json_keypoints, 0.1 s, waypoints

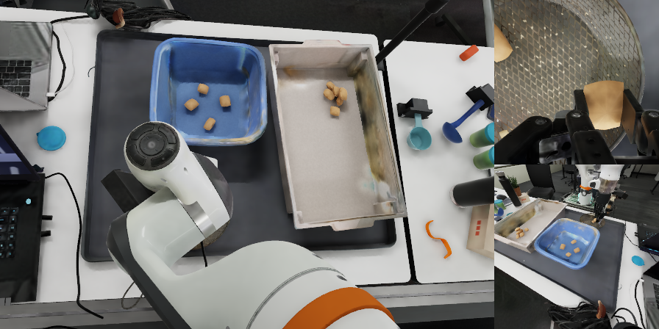R 428 245 99, 0 -1 -100, 81 59 -1, 28. Camera 299 200 855, 23 -16 -96, -3 -99 16
{"arm": {"points": [427.7, 246.7, 218.5, 408.3, 231.1, 98.7, 447.2, 259.7, 98.4]}}

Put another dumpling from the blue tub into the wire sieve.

{"arm": {"points": [379.6, 245.1, 187.1, 358.2, 233.0, 67.2, 399.9, 256.7, 67.0]}}
